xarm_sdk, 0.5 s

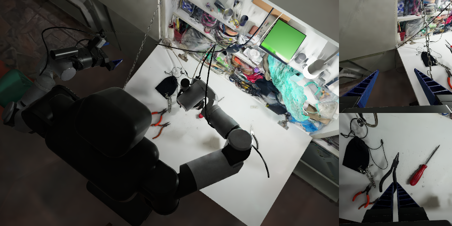R 368 -102 73, 17 8 -98, 33 -94 -2, 11. L 340 319 197, 78 -22 -59, -27 -96 -1, 103. Camera 60 -203 1276, 17 13 -98, 58 -81 0
right.set_servo_cartesian([367.7, -102.3, 72.8, -178.9, -10.7, 19.0])
right.set_gripper_position(90)
left.set_servo_cartesian([340.3, 318.8, 197.0, -179.5, -54.1, -16.0])
left.set_gripper_position(850)

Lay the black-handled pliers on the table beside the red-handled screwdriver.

right.set_servo_cartesian([459.7, -136.4, 42.0, -176.9, -12.1, 7.4])
right.set_gripper_position(0)
